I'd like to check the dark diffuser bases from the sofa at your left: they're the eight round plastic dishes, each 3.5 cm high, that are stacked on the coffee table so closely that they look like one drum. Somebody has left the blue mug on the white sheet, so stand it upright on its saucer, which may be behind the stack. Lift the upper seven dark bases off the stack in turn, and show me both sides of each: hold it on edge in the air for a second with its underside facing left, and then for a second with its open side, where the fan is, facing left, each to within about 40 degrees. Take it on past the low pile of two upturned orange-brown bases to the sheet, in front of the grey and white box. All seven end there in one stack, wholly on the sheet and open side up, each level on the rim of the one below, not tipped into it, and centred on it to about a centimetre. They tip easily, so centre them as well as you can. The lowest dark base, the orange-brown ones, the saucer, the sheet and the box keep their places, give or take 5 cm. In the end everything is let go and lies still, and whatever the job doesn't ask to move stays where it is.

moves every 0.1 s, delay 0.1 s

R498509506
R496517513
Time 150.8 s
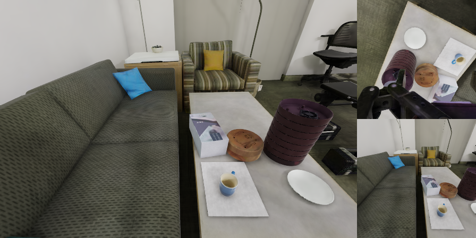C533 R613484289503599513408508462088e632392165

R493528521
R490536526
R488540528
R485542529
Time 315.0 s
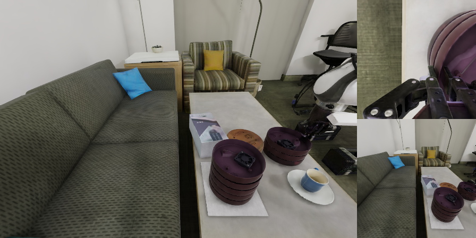C533 R640617373493600500400493500005e632474285

R500499499499500500495
hold
hold
hold
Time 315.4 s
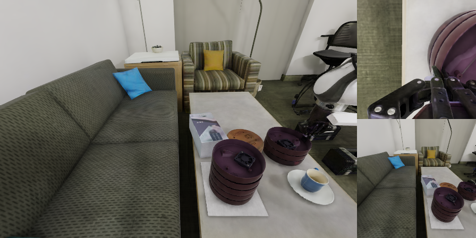C533 R640617373493600500400493500004e632474285

hold
hold
hold
hold
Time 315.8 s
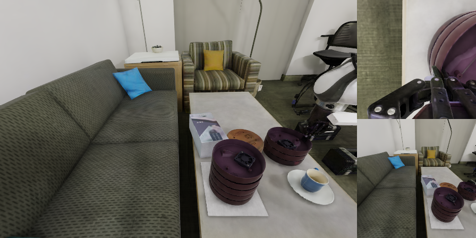C533 R640617373493600499400493500004e632473285

R499487500
R499475500
R498462499500500502497
R496452495499500504497
R493446491498500507497
R490444487497500510497
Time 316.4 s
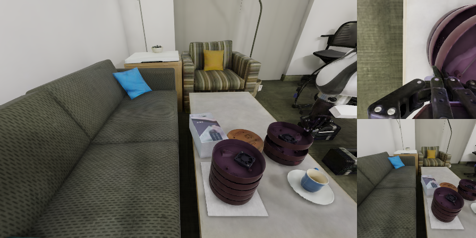C533 R640608375492600500400492501004e633466285

R485445484497500513497
R482446482497499516497
R477448481497498519497
R474449481497499522497
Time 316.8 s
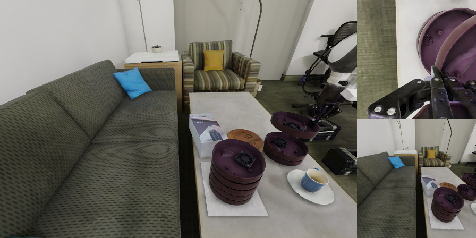C533 R637593374482598496402482503004e638454284

R470450481498499524497
R467452481498499526497
R464454480498499527497
R462456481498499527497
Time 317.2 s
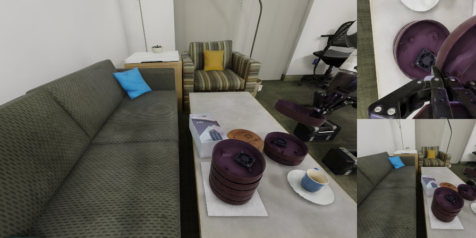C533 R630581369461592491408461505004e645447281

R460458481499500527497
R459459482499500527497
R458461482500501526497
R458461483500501526497
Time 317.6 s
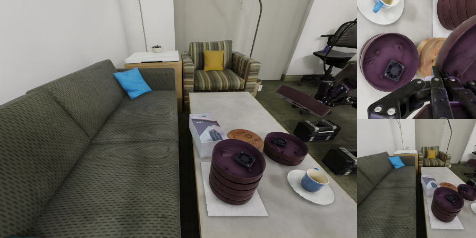C533 R620571364440579487420440508004e652444279

R457462483500501525497
R457463483500501524497
R456464483500502523497
R456465483500502522497
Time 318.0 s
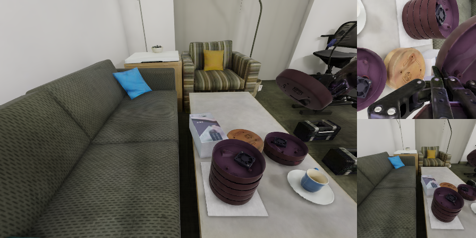C533 R609562359424563485435425512004e656443277

R459467484501502520497
R464470487502502518497
R470474489502503515497
R478479493502503511497
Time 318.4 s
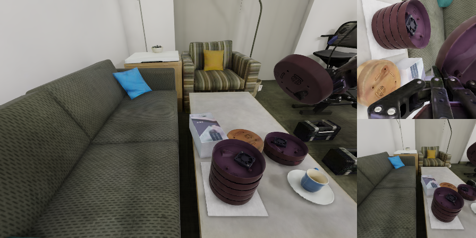C533 R599555355415550484448416514004e658442275

R482481494503503510497
R484482496503502509497
R485483496503502508497
R486484497503502507497
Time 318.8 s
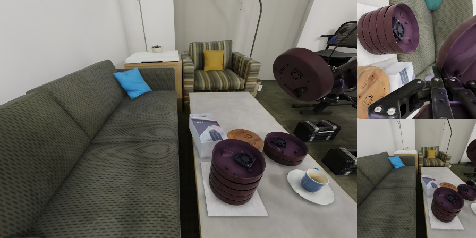C533 R595553353412545483453413515004e659442275

R486484498503503507497
R486484498503503507497
R487484497503503507497
R489486498503502506497
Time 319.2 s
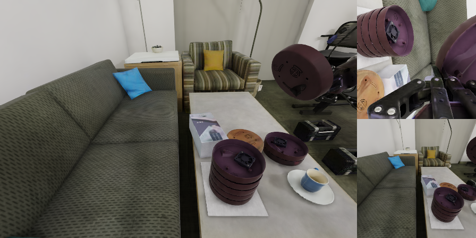C533 R592551352410541483456412516004e660442275

R492487499504502505497
R494488500504502505497
R494489501504503504497
R495489501503503504497
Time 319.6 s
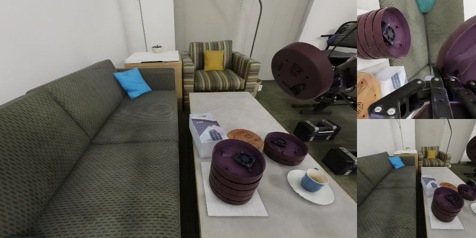C533 R591551351410540483457411516004e660442274

R495489501503503504497
R497491501503502503497
R498494500502501501497
R499497500
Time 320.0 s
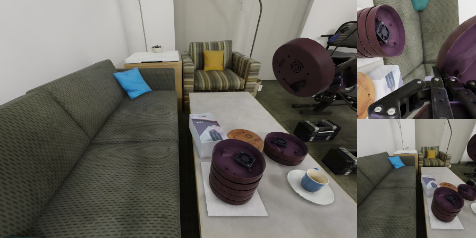C533 R590548352408537486461409515004e661441274

hold
hold
R500502501
R500503502
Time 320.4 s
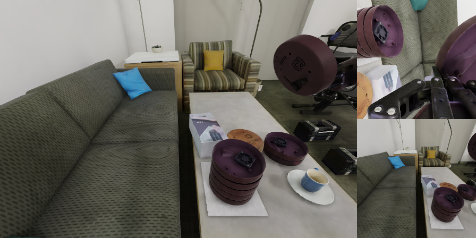C533 R590547351408537486461409514004e661440273

R500503502
R500502502
R500502501
R499502501
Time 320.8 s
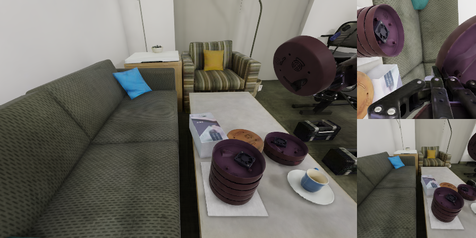C533 R590548352408538486460409514004e660440274

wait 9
R504511503501501495497
R506521505502501490497
R509532506503501483497
R510539505504499477497
R512540504504498473497
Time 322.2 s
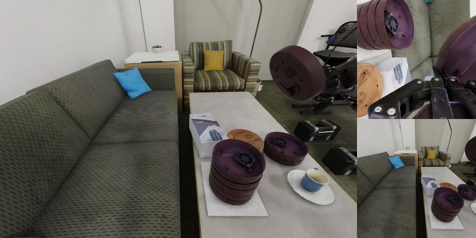C533 R592556355413549491450414513004e657440275

R513537503504498471497
R514531503503499470497
R515526502503499470497
R515521501502499469497
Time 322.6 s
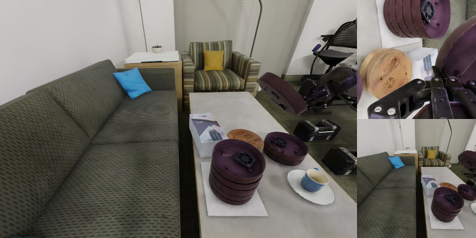C533 R594569359429571495429430509004e648438278

R514518501502500469497
R513514501503501470497
R511511501503501470497
R510507500503501470497
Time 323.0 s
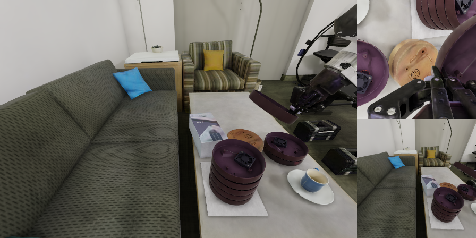C533 R596576361453588499412453507004e635435280

R509504501503501470497
R507500501503502470497
R506498502504502471497
R505495502504502471497
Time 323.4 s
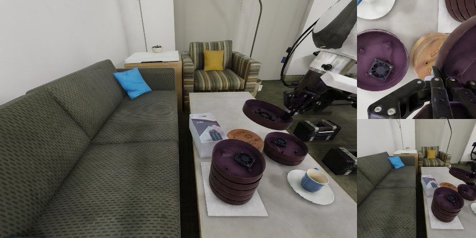C533 R597578363480598503402480507004e617432279

R504494502504503471497
R503491502505503471497
R502490503505503471497
R501490503505503471497
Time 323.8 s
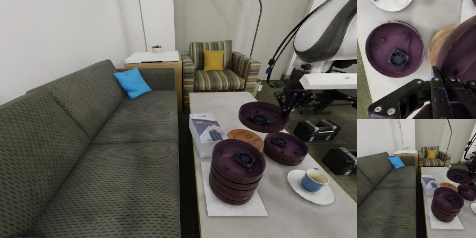C533 R596575365508599508401507509004e597432274

R501492503504503471497
R501491504504503470497
R501489508504503469497
R500486511505504469497
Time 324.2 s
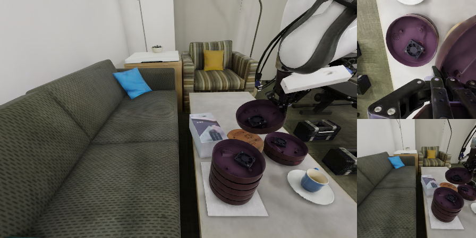C533 R593571365534593512406532512004e580435266

R499484512506504469497
R498482513506503468497
R497480514506503468497
R496477515506503467497
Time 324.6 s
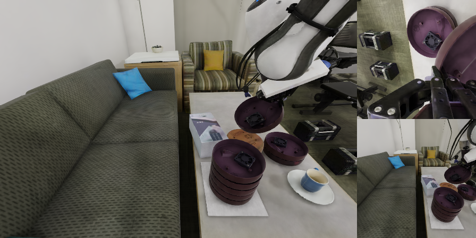C533 R589564366558580515418555517004e567444259

R495474516507504467497
R495472516507503468497
R494472516507503469497
R499481514506502477497
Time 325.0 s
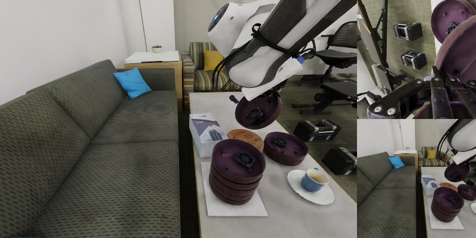C533 R585556368577561515437574522004e562454256

R503490512505501484497
R508496510503501489497
R512497508502501492497
R511497506501501493497
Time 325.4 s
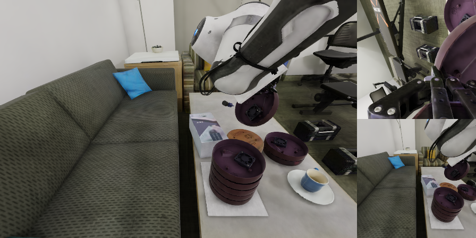C533 R583554370583554517444579525004e561461256

R511497505501501494497
R509499504501501496497
R506501503
R502502501
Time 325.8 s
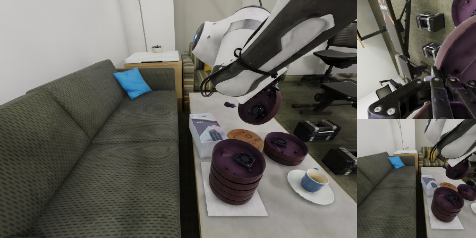C533 R586553372585549517448581526004e562463257

hold
R498501498
R498500497
R499500498
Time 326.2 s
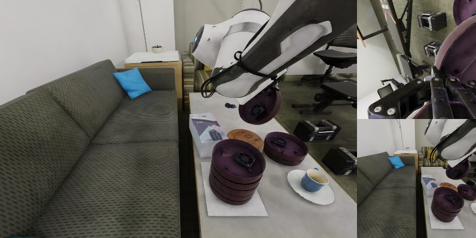C533 R586553372586549517448581526004e562464258

R500500498
R500499498
R500499498
R500499498
R500499498
R500499498
R500499498
R500499498
R501499498
R501499498
hold
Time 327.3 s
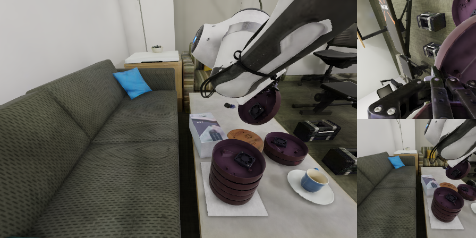C533 R586553371585549517448581526004e562464258

hold
hold
hold
hold
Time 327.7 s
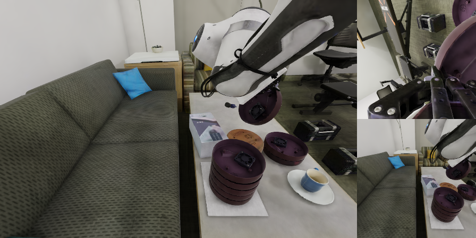C533 R586553371585550516448581526004e562462257

hold
R497504493499499506497
R495508485498499512497
R492513476496499520497
R490516467495500526497
R488517460494501529497
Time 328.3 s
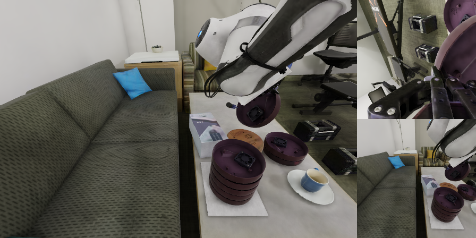C533 R584557368578560518438574524004e561455255

R487517456493501530497
R486517454492501531497
R486518454492500531497
R486518456493500531497
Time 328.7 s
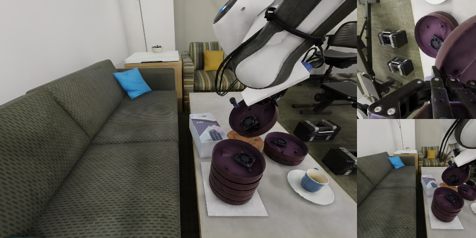C533 R578564355559580513420556520004e563440253

R487518459493500531497
R488518463494501530497
R489518467495501529497
R490519471496502528497
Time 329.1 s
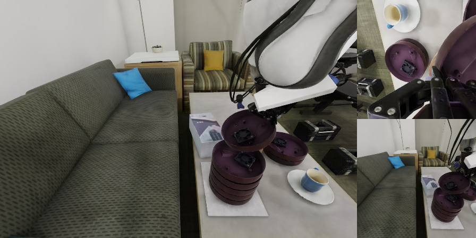C533 R571572342534594508407532516004e569429254

R491520474496502526497
R499513486498502519497
R502513492499502516497
R503514496499502514497
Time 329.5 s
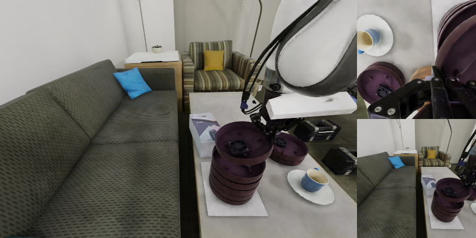C533 R566578332513599503402512515004e578425259

R503517496499503514497
R507514500500503510497
R510513505500503508497
R512514507501503506497
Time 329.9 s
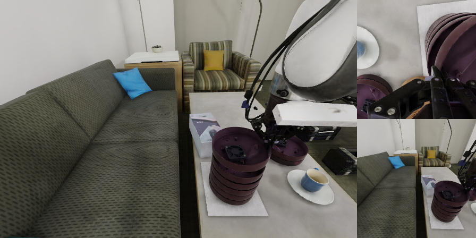C533 R563582328502600501401502515004e584424263

R512515508501503505497
R513516509501503504497
R514518510501503504497
R514520510501503504497
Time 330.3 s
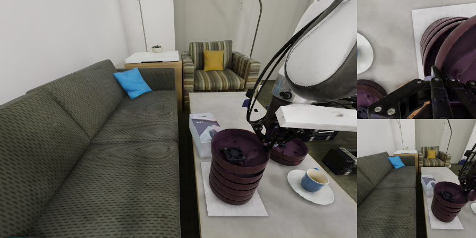C533 R561584327497600500401497515004e587425266

R515521511501503504497
R516520511501504503497
R516517512501504502497
R516514513502504501497
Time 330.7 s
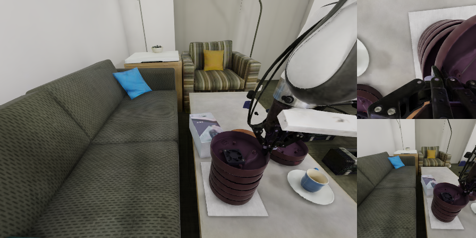C533 R561586326494600499401494515004e589426268

R515513514502503500497
R515512514502503500497
R515512513502503500497
R514511513501503500497
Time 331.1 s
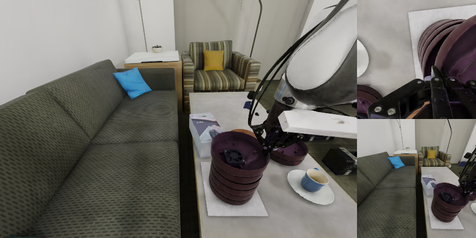C533 R562587327493600500401493516004e590427269

R511509511
R506505508
R501502504
R498499501
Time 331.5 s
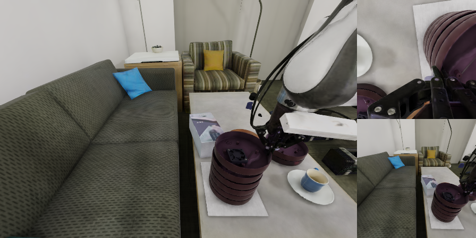C533 R566590330493600501402493518004e591430270

R497498498
R498498497
R498498497
R498498497
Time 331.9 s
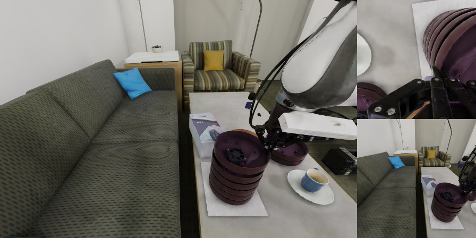C533 R565590330493600501402493517004e590430271

R499498497
R500498498
R501498498
R502498498
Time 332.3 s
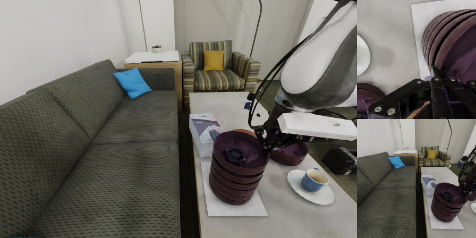C533 R565590330493600501402493517004e590430270

R502498498
R502501498
R502504498
R502505498
R502507499
R501510499
R501510499
R501509500
R500508502
R500506503
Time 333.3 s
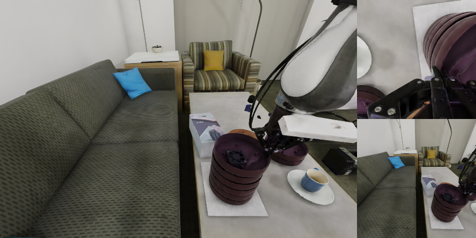C533 R565591329494600500402494517004e590431271

R499506503
R499505504
R499504504
R499503503
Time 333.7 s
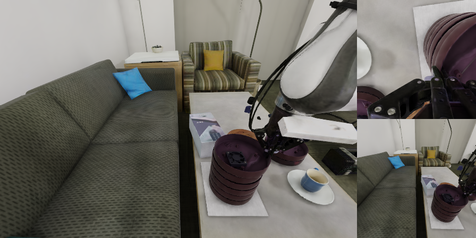C533 R565592329494600500402494517004e590431271

R500503502
R500502501
hold
hold
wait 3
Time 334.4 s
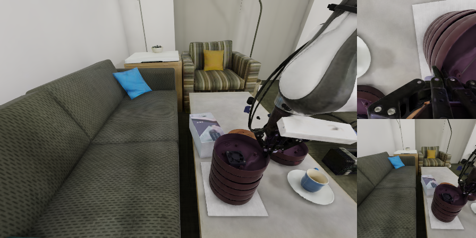C533 R565592330493600501402493518004e590432271

hold
hold
R499501499500500500515
R500501499500500500515
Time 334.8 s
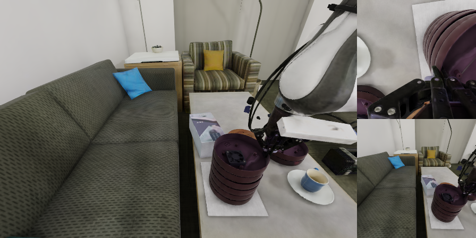C533 R565592330493600501402493518005e590432271

R500501499500500500513
hold
R500496501
R500495501
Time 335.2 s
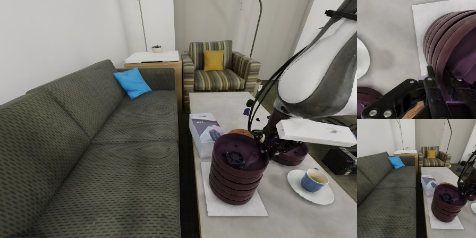C533 R565593330493600501402493518018e590433272

R500495500
R501496499
R501496498
R501496498
R501496498
R501484498
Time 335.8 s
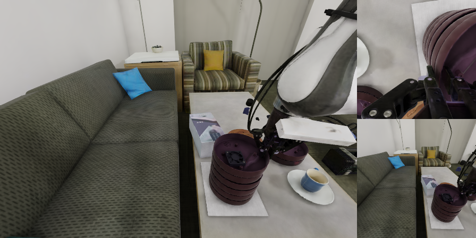C533 R565593330493600501402493518018e590432271

R501473497
R503461497
R506454496
R519466502498499499500
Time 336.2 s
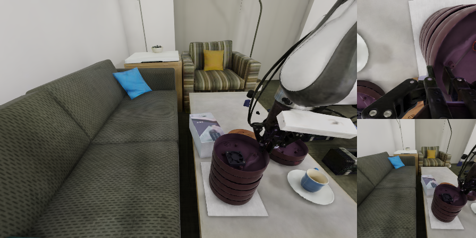C533 R564585332492600503402491518018e591428270

R530481508498498498500
R539498512498496498500
R544510516497495498500
R544517518497495498500
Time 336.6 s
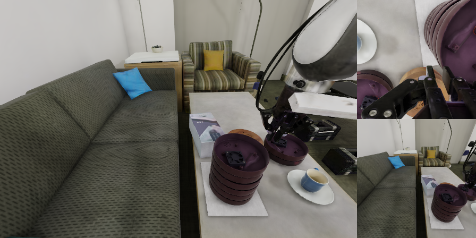C533 R573580336492600503402492518018e596424269

R541521521498494499500
R537525524498494499500
R535527525498494499500
R534529525498494499500
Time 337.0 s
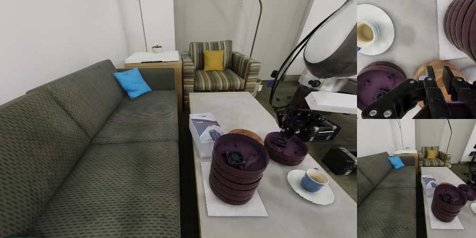C533 R586583342493600502401493515018e603427274

R533529526498494499500
R533530526498494500500
R533530526499494500500
R534530526499494500500
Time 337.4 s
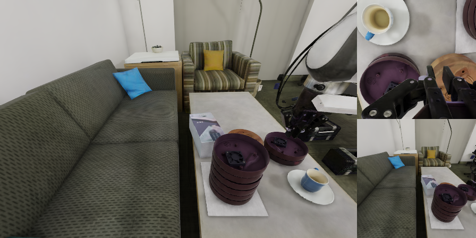C533 R597589349493600502401493513018e608433278

R535531525498494500500
R534531525498494500500
R534532525498494500500
R534532525499495500500
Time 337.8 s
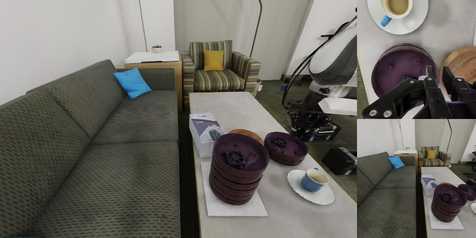C533 R609594355493600501401493510018e615440282

R534533525499495500500
R534533524499494499500
R535534524499494499500
R535534524499494499500
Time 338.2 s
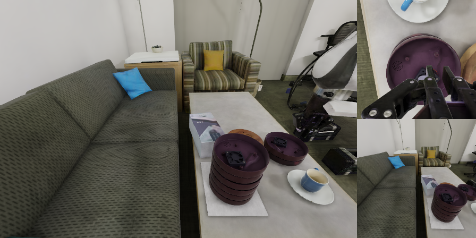C533 R620600362493600501401493508018e621448284

R536534524498494499500
R525528518498495499500
R523527517499495499500
R521526515499495499500
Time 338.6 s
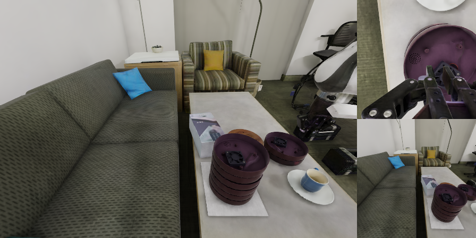C533 R629606367492600501400492506018e626456286

R520526514499495499500
R516522510499495499500
R514522509499495499500
R512520507498495499500
